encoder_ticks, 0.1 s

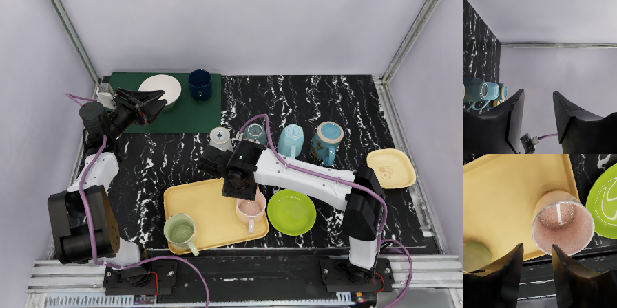R joints 64 110 99 -73 21 73, 189 25 140, 36 -6 -93, -18 -98 0, 35. L joints 12 84 48 35 47 -90, 413 242 286, 82 -58 -1, 2 1 100, 34. Camera -164 53 958, 51 -1 -86, -1 -100 0
2781,3301,3178,1215,2284,2883,35,2180,3008,2594,2449,2580,1022,34

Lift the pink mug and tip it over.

2780,3310,3178,1221,2285,2880,35,2180,3008,2594,2449,2580,1022,36
